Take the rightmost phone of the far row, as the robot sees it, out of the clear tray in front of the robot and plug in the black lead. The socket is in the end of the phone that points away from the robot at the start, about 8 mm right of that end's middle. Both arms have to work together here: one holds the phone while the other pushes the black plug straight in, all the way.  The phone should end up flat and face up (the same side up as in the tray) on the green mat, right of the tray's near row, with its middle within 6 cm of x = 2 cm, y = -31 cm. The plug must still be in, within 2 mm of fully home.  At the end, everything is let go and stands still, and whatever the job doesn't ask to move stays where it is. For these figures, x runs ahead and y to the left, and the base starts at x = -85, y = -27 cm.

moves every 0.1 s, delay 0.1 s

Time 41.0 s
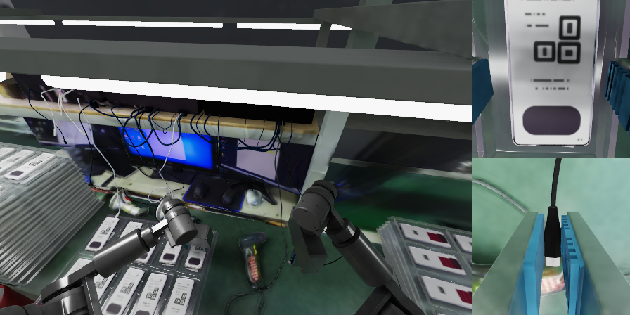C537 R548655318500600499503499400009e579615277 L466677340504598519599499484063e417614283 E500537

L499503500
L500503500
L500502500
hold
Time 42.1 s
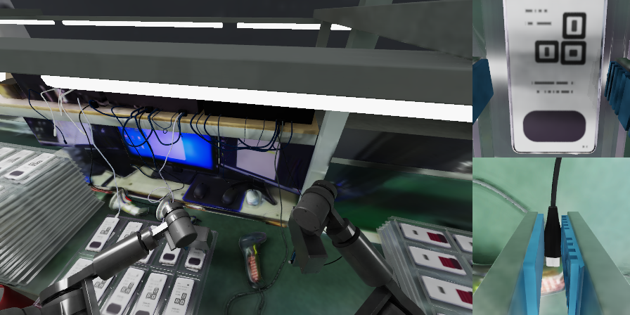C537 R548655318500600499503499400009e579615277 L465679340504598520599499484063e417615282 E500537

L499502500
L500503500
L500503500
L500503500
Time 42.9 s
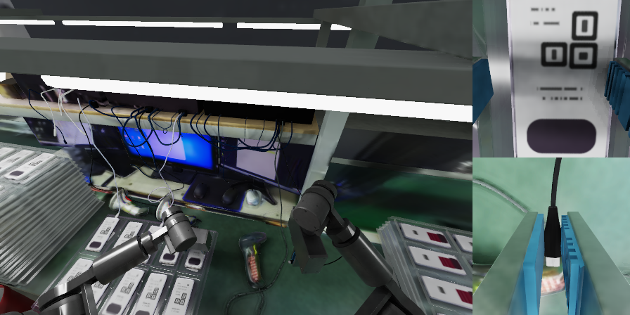C537 R548655318500600499503499400009e579615277 L464682341503598521599500484063e417617280 E500537

L500503500
L500502500
L500502500
L501503500
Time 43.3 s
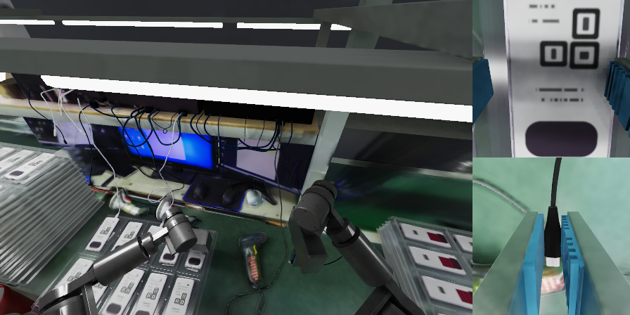C537 R548655318500600499503499400009e579615277 L465683341504598521599500484063e417617280 E500537

L500500500
L500500500
hold
hold
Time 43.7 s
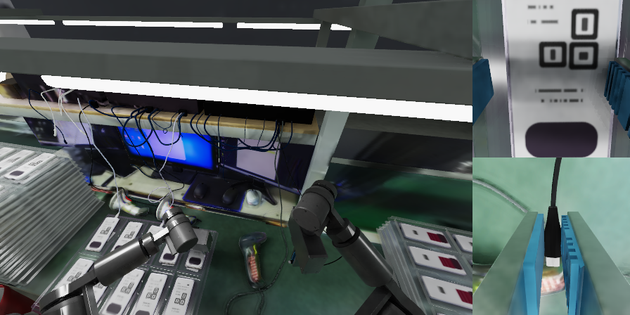C537 R548655318500600499503499400009e579615277 L465683341504598522599500483063e417617280 E500537

L498500500
L497500500
L496500501
L495500501
L497500500
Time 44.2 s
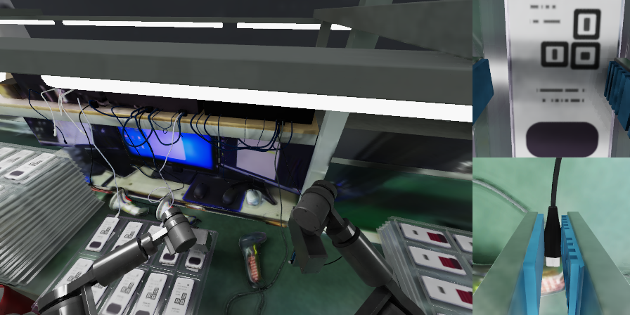C537 R548655318500600499503499400009e579615277 L464683341504598522599499484063e417617280 E500537

L497500500
L497500501
L497500501
L498498500
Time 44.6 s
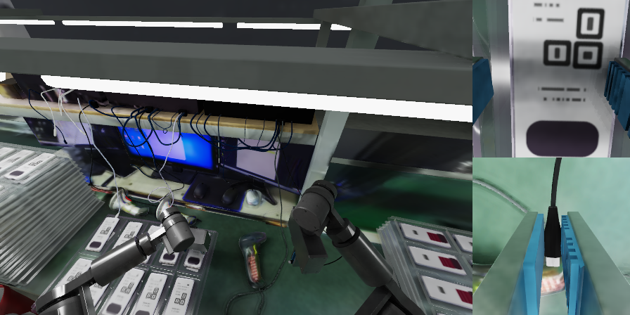C537 R548655318500600499503499400009e579615277 L463683341504598521599499484063e416617280 E500537

L499496500
L501497500500500500511
L503498499500500500511
L503498499
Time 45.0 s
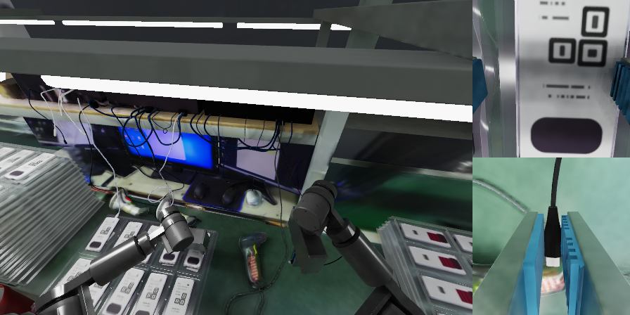C537 R548655318500600499503499400009e579615277 L462682341504598521599500484071e415617280 E500537

L503498500
L502498500
hold
hold
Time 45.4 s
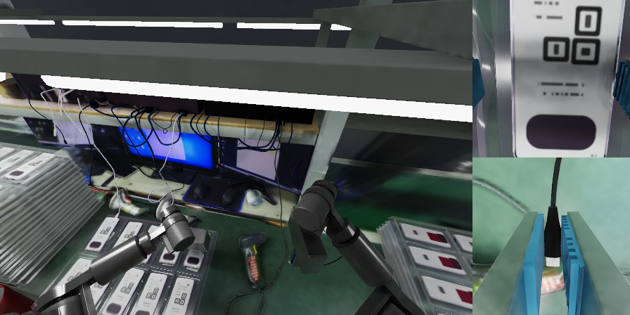C537 R548655318500600499503499400009e579615277 L463682341504598521599500484073e416617280 E500537

hold
hold
L503495501499502500489
L505489502499504500489
L504492502500502500495
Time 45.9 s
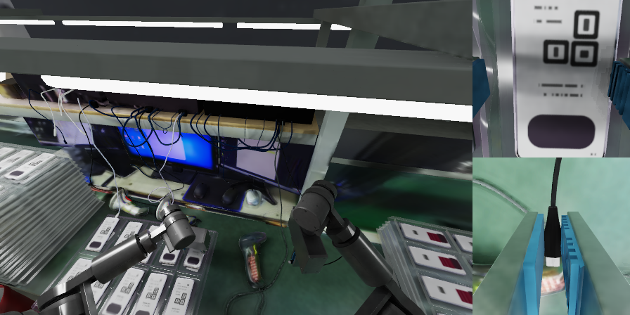C537 R548655318500600499503499400009e579615277 L463681341503598521599500483067e416617281 E500537

L501498500
hold
hold
hold
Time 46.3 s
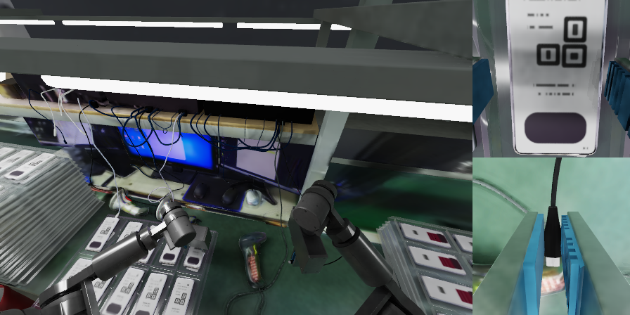C537 R548655318500600499503499400009e579615277 L464679341504598520598500481063e417616282 E500537

hold
L500501500
L500502499
L500503499499501500500
L500502500
L500502500
L500503500
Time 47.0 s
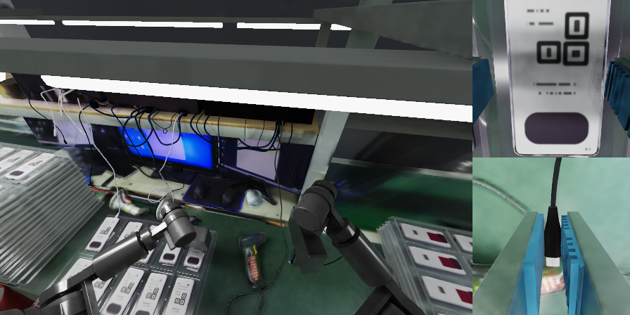C537 R548655318500600499503499400009e579615277 L464680341504598520598500480063e417616281 E500537

L500503500
L501503500
L501502500
L500502500
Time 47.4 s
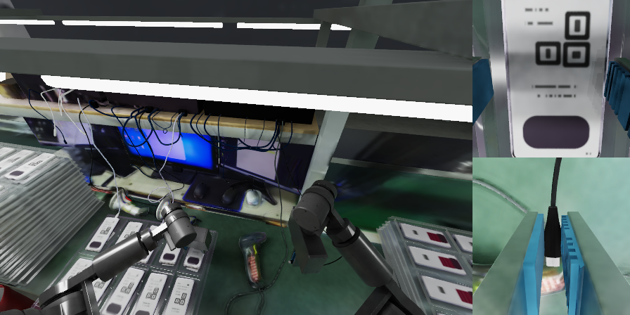C537 R548655318500600499503499400009e579615277 L464681341504598520598500481063e417616281 E500537

L500503500
L500503500
L500502500
L500502500
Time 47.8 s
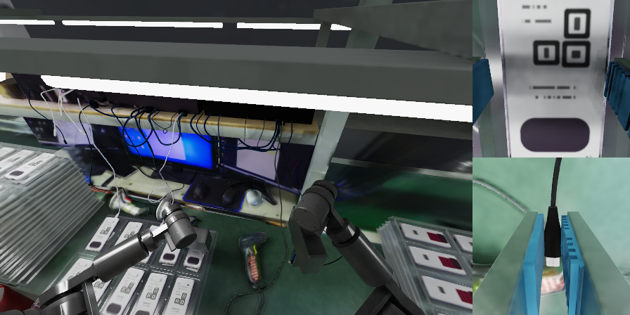C537 R548655318500600499503499400009e579615277 L465682341504598519598500481063e417616281 E500537

L500503500
L500503500
L500502500
L500500500
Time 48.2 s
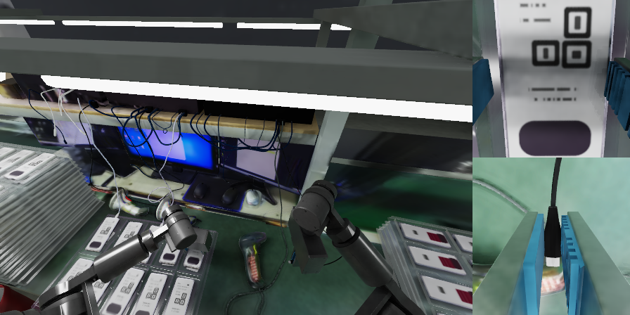C537 R548655318500600499503499400009e579615277 L465683341504598519598500480062e417616281 E500537

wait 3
L498501500
L496500501
L496500501
L496500501
L497500501
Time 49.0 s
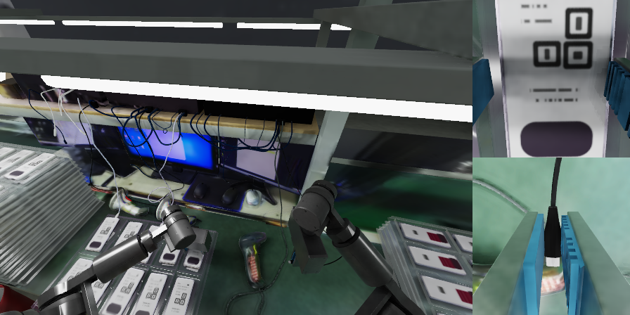C537 R548655318500600499503499400009e579615277 L464683341505598520598499480062e416616281 E500537

L497500500
L497500500
L497500501
L498497500
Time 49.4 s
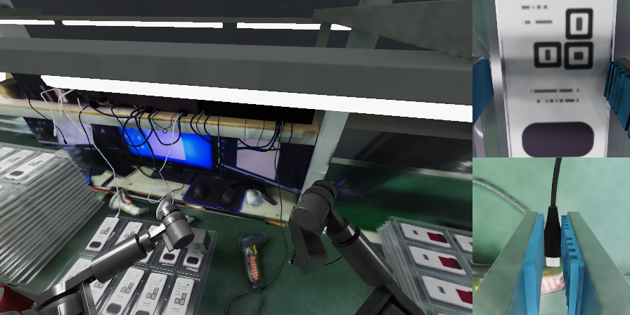C537 R548655318500600499503499400009e579615277 L463683341505598520598499480062e415616281 E500537

L499495500
L500496500500500500512
L502498500500500500512
L503498500
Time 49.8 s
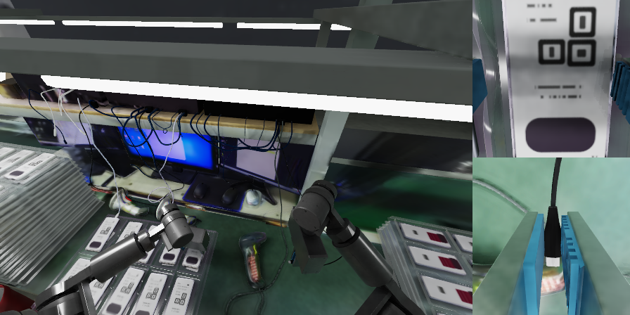C537 R548655318500600499503499400009e579615277 L463682341504598519598500480071e415616281 E500537

L503498500
L502498500
hold
hold
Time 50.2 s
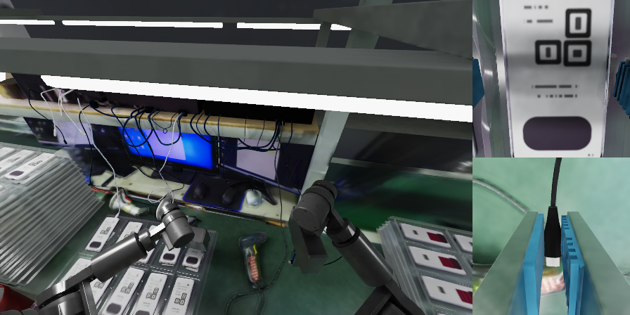C537 R548655318500600499503499400009e579615277 L463681341504598519598500480073e416616281 E500537

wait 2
L501500500
L502501500501499500500
L502502500
L501503499
L500503500
L500503500
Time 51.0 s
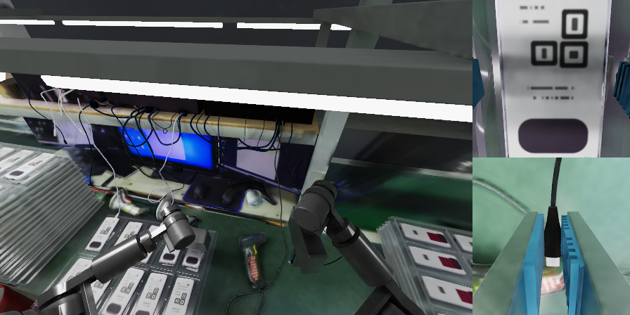C537 R548655318500600499503499400009e579615277 L464682341504598520598500481073e416616281 E500537

L500502500
L500502500
L500502500
L500503500
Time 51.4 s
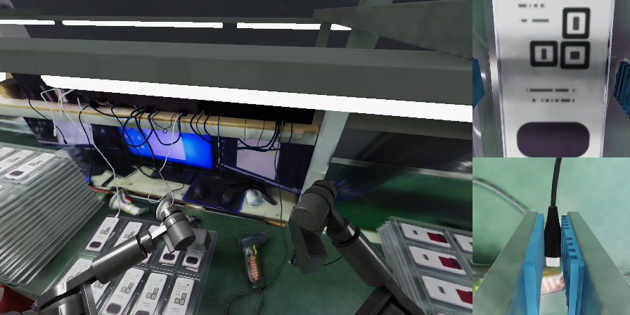C537 R548655318500600499503499400009e579615277 L464683341504598520598500481073e416617280 E500537

L500503500
L500502500
L501502500
L500502500
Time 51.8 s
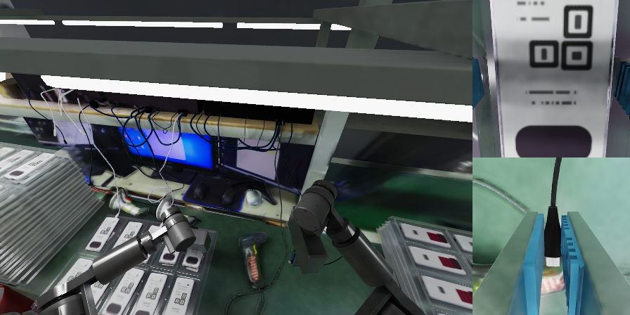C537 R548655318500600499503499400009e579615277 L464684341504598520598500481073e416617280 E500537

L500502500
L500502500
L500503500
L500503500
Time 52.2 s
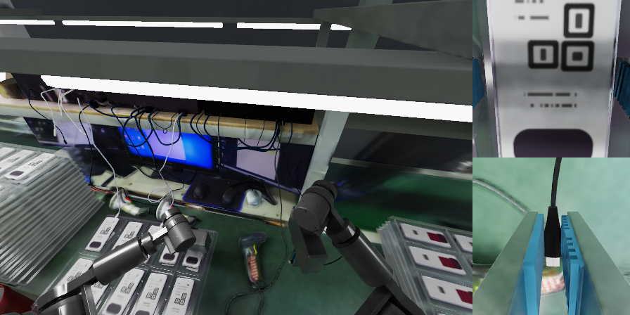C537 R548655318500600499503499400009e579615277 L464685341504598520598500481073e416617280 E500537

L500502500
L500500500
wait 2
L500499499
L499498499
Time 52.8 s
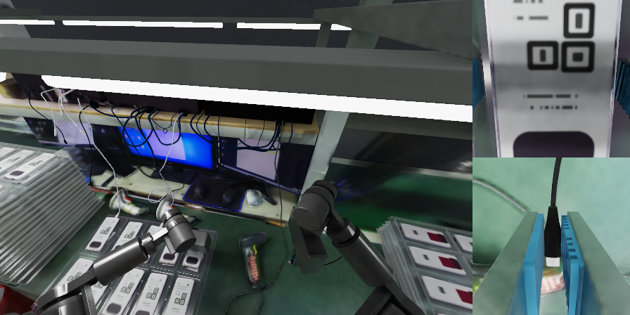C537 R548655318500600499503499400009e579615277 L464685341504598520598500481073e416617280 E500537

hold
hold
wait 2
L500498500
L500498500
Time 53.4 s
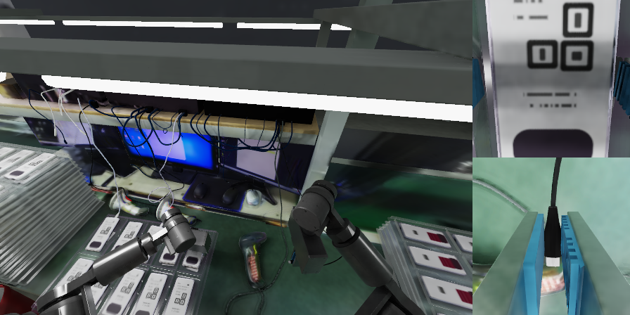C537 R548655318500600499503499400009e579615277 L464685341504598521598500481073e416617280 E500537

L500499500500500500477
Re505499502 L500499500500500500477
Re505499502 L500499500500500500489
L500500500500500500489
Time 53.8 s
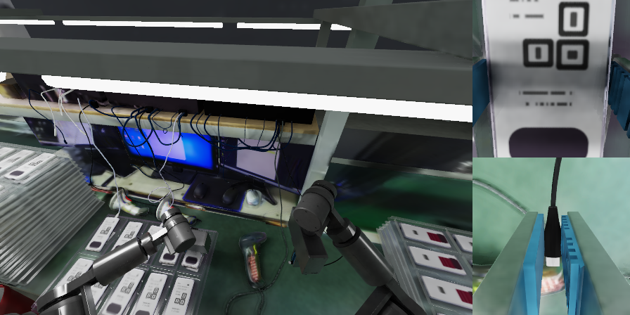C537 R548655318500600499503499400009e580615277 L464685341504598520598500481062e416617280 E500537

L500500500500500500489
R498500500 L500493500
R497500501 L500487500
R497500501 L501486500
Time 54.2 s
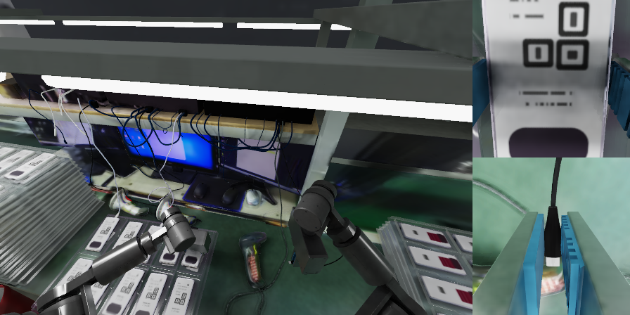C537 R548655318500600499503499400009e580615277 L464683341504598520598500481062e416617280 E500537

R498500501e509496506 L500486500
R498500501500499500492e512496507 L500489500
R499501502 L503490499500503500490
R497501501 L506489497500506500490
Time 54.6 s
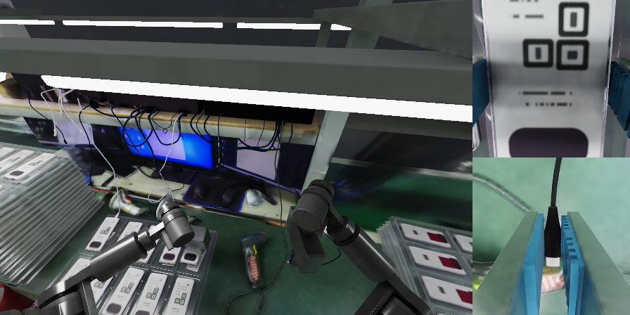C537 R547655318500600499504499400009e582614279 L464678341504598521598500481062e416616281 E500537

R496501501500499500492 L507488496500507500490
R496500502 L507488496500506500490
R496500502500499500492e507495506 L506489497500506500490
R495501502500498501492e508494506 L508491496500508500490
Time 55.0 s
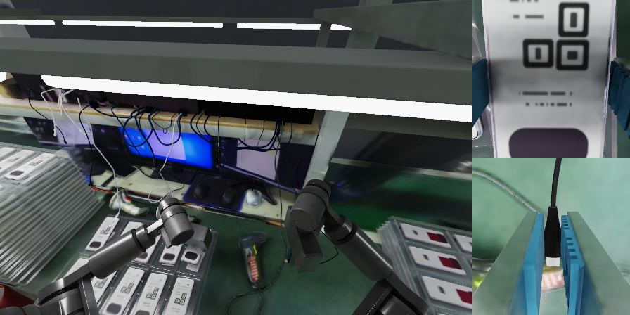C537 R546656319500600499505499400009e581613279 L466673340506598520596500473062e416615283 E500537

R496501502 L510494494500510500490
R495501502500499500492 L511495493500511500490
R497501502 L508497495500507500490e505502497
R496500501500499500492 L508496496500507500490e506502497
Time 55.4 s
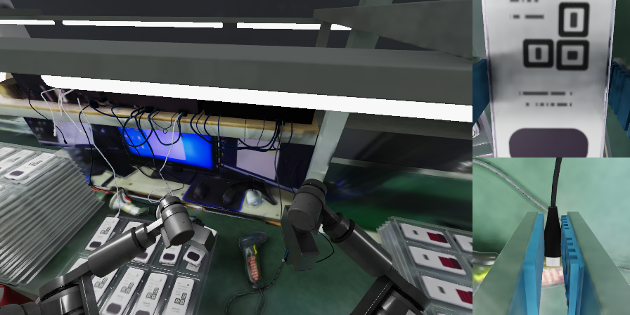C537 R544656320499600499507499400009e583611281 L470670337508598519591500459062e417614284 E500537

R494501501500498500492 L510495494500510500490
R494501502e504494506 L511495493500511500490
R496500501e506494506 L508497495500507500490
R497500501500499500492 L508496496500507500490
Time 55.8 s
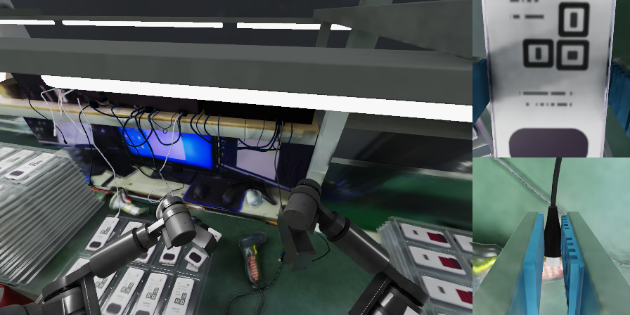C537 R541656320499600499509499400009e582610282 L474669335510598518585500447062e418614283 E500537

R495501501 L510495494500510500490
R494501502500499500492 L512495493500511500490e506500499
R496501501 L507497496500507500490e506502497
R496501500 L508496496500507499490
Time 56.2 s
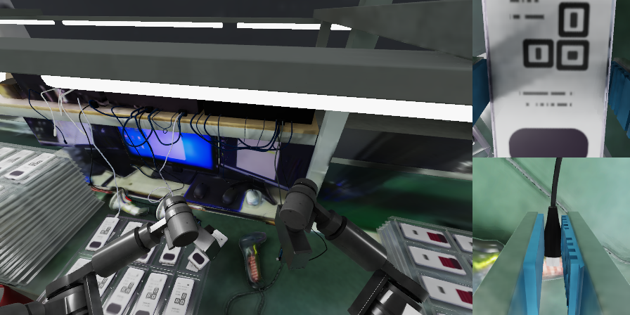C537 R539657321499600499510499401009e582609283 L478667332513598516577500436062e420613284 E500537

R495501500500499500492 L510495494500510500490
R494500501e501493506 L512495493500511500490
R496500501e503493506 L508496496500507500490
R496500501 L507496496500507500490
